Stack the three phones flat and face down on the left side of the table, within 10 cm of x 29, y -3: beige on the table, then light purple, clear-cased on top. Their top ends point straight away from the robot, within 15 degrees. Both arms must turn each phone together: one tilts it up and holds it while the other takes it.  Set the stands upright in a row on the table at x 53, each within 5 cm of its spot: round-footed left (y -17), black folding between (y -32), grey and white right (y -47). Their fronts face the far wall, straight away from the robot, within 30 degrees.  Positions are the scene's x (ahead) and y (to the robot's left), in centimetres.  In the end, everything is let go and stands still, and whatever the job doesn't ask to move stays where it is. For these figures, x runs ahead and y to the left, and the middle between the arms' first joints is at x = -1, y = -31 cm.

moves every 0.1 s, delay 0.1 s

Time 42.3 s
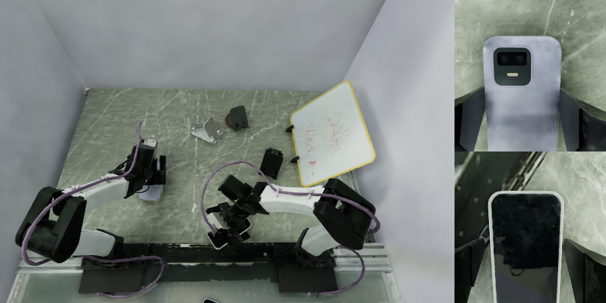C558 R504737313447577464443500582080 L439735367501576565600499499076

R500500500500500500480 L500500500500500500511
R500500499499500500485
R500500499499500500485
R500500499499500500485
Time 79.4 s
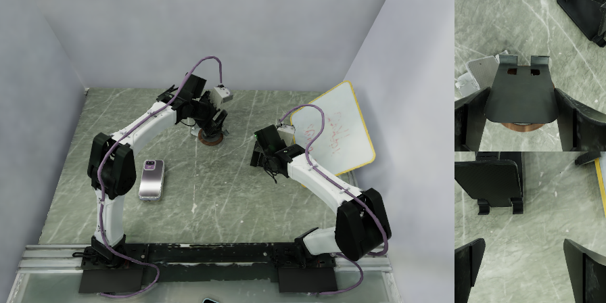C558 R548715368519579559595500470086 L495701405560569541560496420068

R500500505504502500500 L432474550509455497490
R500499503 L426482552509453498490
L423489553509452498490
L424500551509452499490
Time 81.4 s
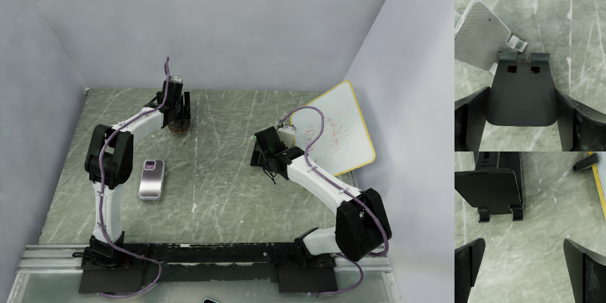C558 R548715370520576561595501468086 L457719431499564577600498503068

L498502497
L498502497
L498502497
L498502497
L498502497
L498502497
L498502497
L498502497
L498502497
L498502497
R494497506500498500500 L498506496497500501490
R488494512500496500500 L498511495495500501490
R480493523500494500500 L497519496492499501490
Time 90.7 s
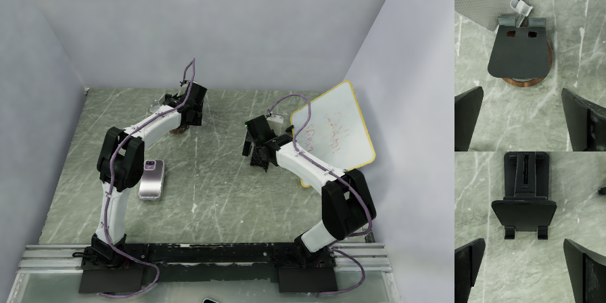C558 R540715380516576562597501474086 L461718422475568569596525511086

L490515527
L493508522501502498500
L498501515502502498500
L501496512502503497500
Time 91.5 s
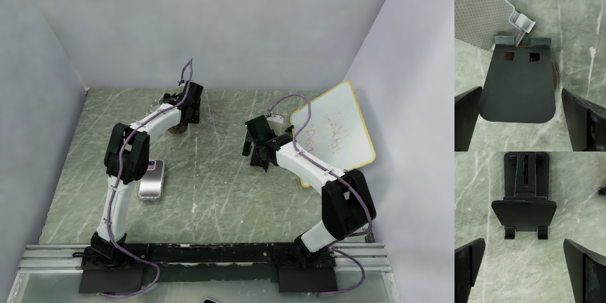C558 R540715380516576562597501474086 L458724428474569568596525512086

L499497506501502498464
L499497505501501498464
L499498504501501499474
L501499502501501499484
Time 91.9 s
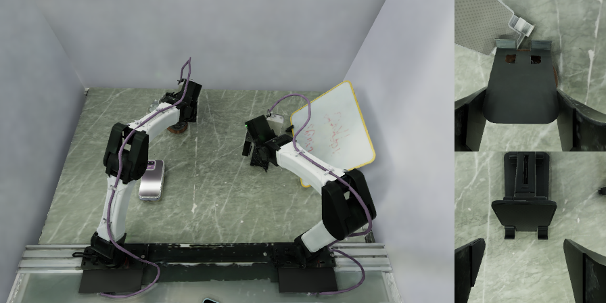C558 R540715380516576562597501474086 L458723429475569568596524510068

L501499502501500499484
L501499501501500499484
L501496497500500499490
L502494493498500499490
L506484488496502497490
L510473484493505494490
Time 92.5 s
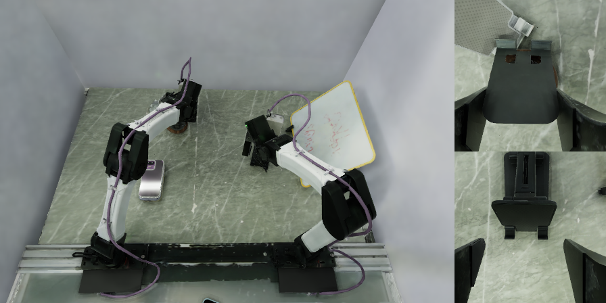C558 R540715380516576562597501474086 L458723429476569568597524509068

L516469483490508488490
L518464485489510484490
L515474489491510482490
L511489490491510482490
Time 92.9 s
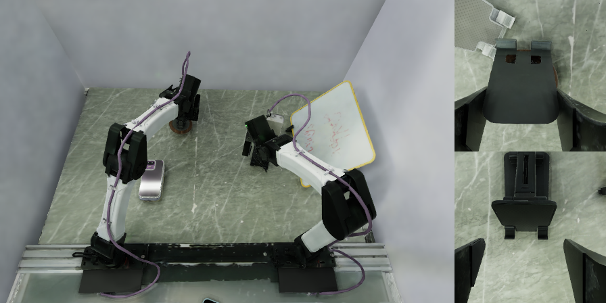C558 R540715380516576562597501474086 L464719428492577563599512498068

L503502488492506487490
L499506488493504492490
L500503488495502496490
L502497491497502498490
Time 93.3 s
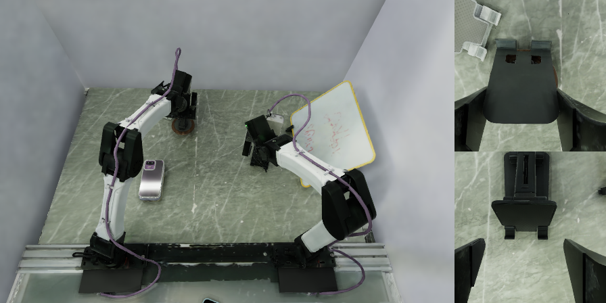C558 R540715380516576562597501474086 L463722427503582557600500494068

L503493493
L501493493
L500493494
L500493494
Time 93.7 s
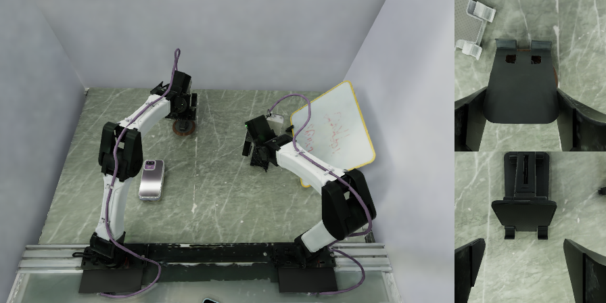C558 R540715380516576562597501474086 L464722426505582557600499493068

L499493494
L499493494
L500492496
L500492497
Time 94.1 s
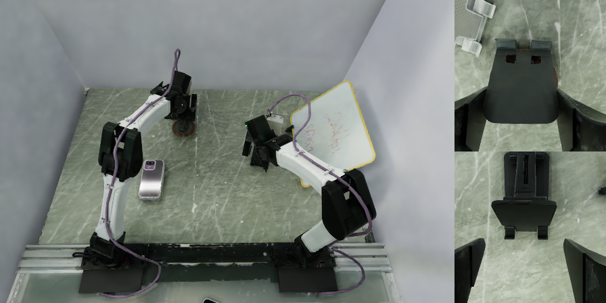C558 R540715380516576562597501474086 L463723425505583555600499493068

L500491499
L499491500
L499492501
L499495501
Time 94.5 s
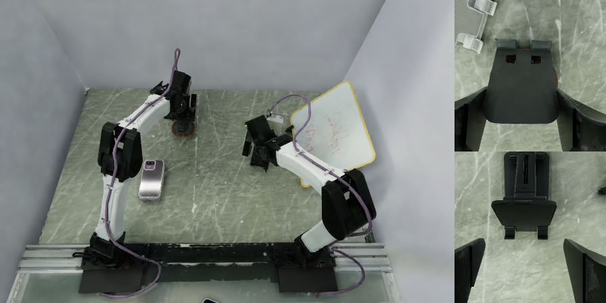C558 R540715380516576562597501474086 L463721425505583556600499493068

hold
L499503501
L499504501
L499503501
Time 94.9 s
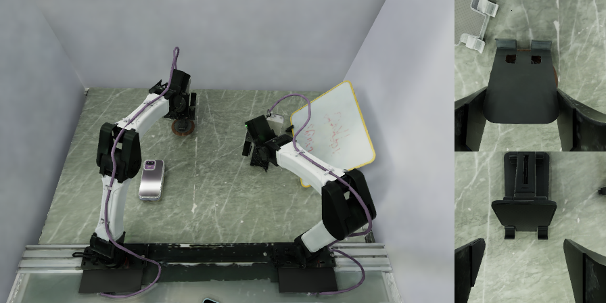C558 R540715380516576562597501474086 L463720425504583556600499493068

L500503501
L500503501
L500502501
L500502501
L500502501
L501502501
R500502501497499501500 L501504503501499500490
R499504502495499502500 L502507504502499499490
R499510510494499503500 L502515504
R499514519493500504500 L503522502
R502516526496501504500 L502524501
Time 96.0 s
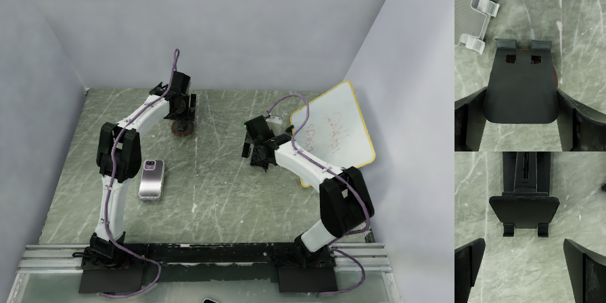C558 R540719380516580558597499475086 L463724424504583556600500493068

R503517528499500503500 L502523501
R502513522501500503500 L502517501501499499490
R501508519502499502500 L502517500500499500490
R500501515502499502500 L502510501
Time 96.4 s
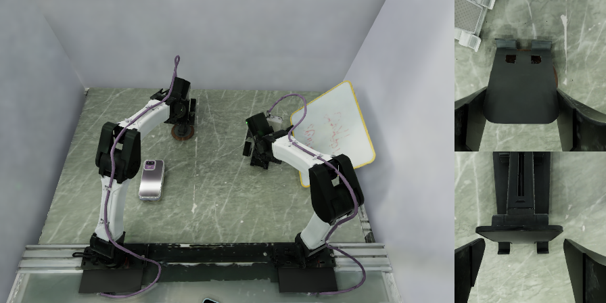C558 R542725384517583554596498473086 L462727424504582557600500493068

R500498513503499502500 L502503501
R499496511503500503500 L502503501499499499520
R499496511503500503500 L502503501499499499520
R499496510502500502500 L502503501499499499518
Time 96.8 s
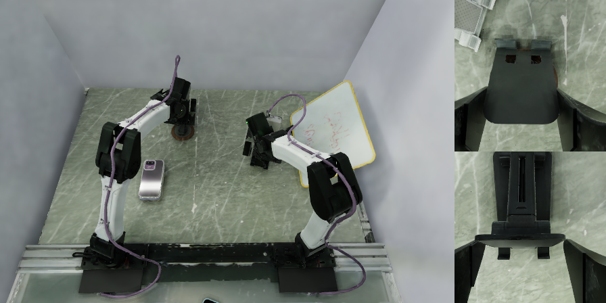C558 R542726385516583554596498473086 L462727424504582557600500493085

R500496510502500502500 L502503501
R499496509 L502504501
R498496508 L502504501
R497496506 L502505500
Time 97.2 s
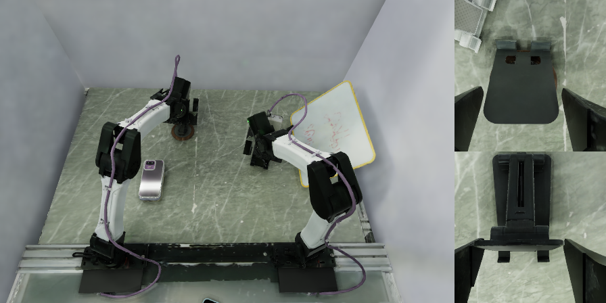C558 R542725386516582554596500473086 L463726424504582558600500494087

R498497504 L501507499
L501508498
R500500500500500500466 L500507494497500501500
R501501499500500500466 L499504491497500501500
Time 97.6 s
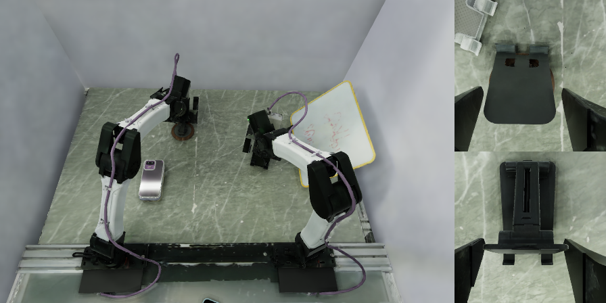C558 R542724387515582556596501474078 L463725425504581558600499495087

R501501499500500500475 L498496484496501501500
R501500499500500500484 L497488477496501502500
R502497496498500499484 L498477472496503501500
R503493493497500498484 L500465469496504499500
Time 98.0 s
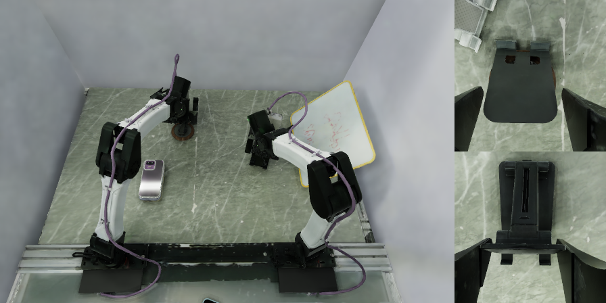C558 R542725387514582555596501474070 L462726422503583555600500495087

R502481493496498498490 L499447478499510493500
R500468493496495498490 L496438487501515487500
R490458497498487499490 L481440500503521481493
R482453500501480500490 L465445512505524476493
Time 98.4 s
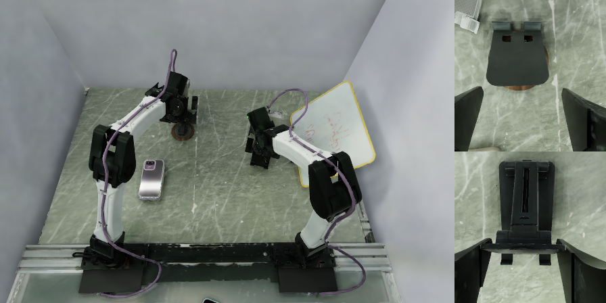C558 R541720387514584553597498477070 L463714419515583554599491486085

R471456501502471501490 L448461519505525474477
R464460501502464501490 L443475520505526473482
R457466500502460501490 L451494519505526474472
R452470499502457501490 L461516518504526475484
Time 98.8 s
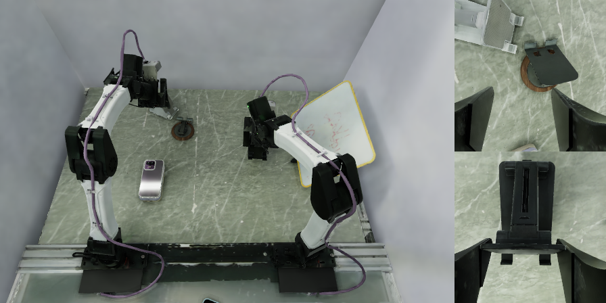C558 R534710390498583555600500504070 L439702430540572557592471473059

R452477497502457501490 L480536512500522481485
R452482497501456501490 L496540509498518485495
R453488497500456500490 L512527503499513490500
R452491496499456500490 L518510502501510494500
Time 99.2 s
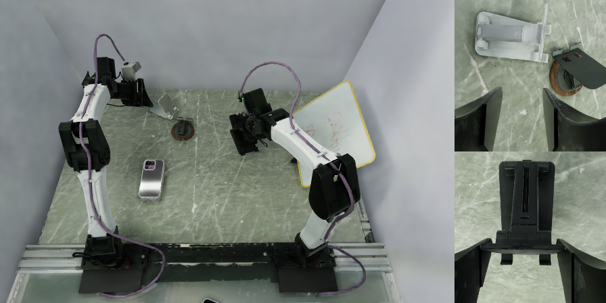C558 R522705391477582552591500541070 L430716436555567550584458465044

R452491495499456500490 L516498499502508496500
R452491493499456501490 L514494499503507496500
R452492492499455501490 L512497498502507496500
R453493491499455501490 L511502495500506497500
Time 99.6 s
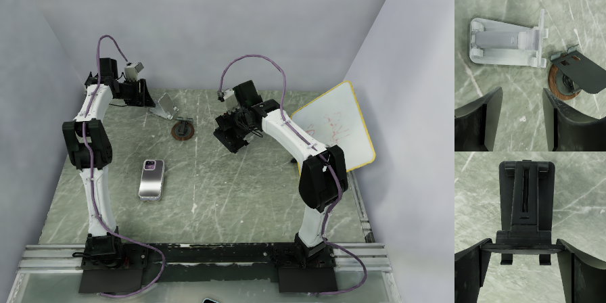C558 R511703393460583539570499572070 L431715436556565550582457463044

R454496489498455501490 L509502495500506497500
R454498487498455501490 L509502495500506497500
R455502486497456502490 L509502496500505497500
R455505486498456502490 L507502496500504498500
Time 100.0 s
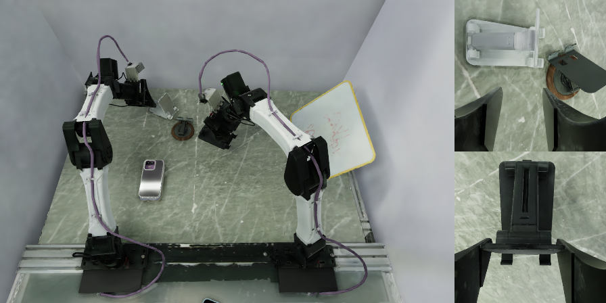C558 R499703396449583522537498593070 L432715436559564549581456460044

R456514489498460503490 L505500497
R458521491499464503490 L502500498
R467528490499474503490
R475531488498482503490 L498501499
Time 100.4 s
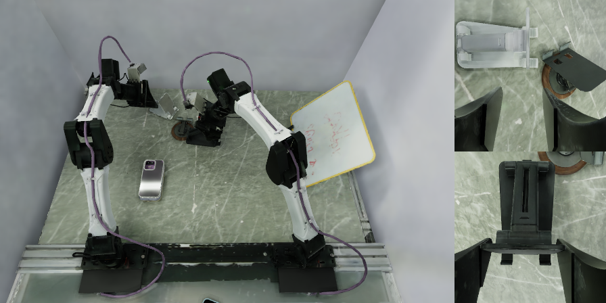C558 R488711400445583506506496600070 L434715435561563548579455458044

R485524484496489503490 L498501499
R489516484496493503490
R489510486496495503490
R490506486496496503490
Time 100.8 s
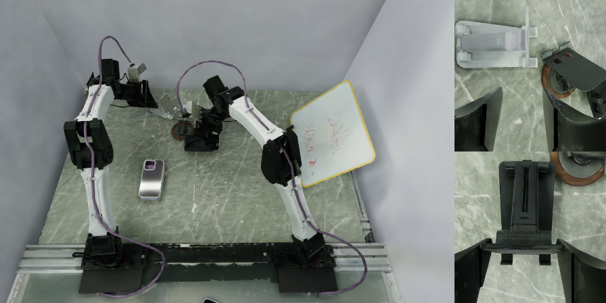C558 R487717398446584502500498600070 L434715435561563547579455458044

R489501487497496504490
R489501487497496504490
R490501486496496504490
R490499486496496504490
